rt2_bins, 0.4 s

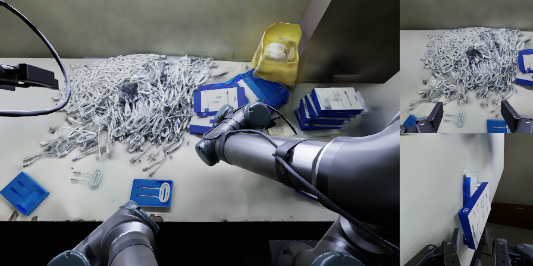R 327 -312 53, -37 -81 -45, -19 -41 89, 46. L 370 359 423, 49 0 -87, 2 -100 2, 88. Camera 87 13 757, 46 0 -89, 1 -100 0

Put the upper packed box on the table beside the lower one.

0 122 117 119 128 128 128 124 128 128 128 128 128 128 0
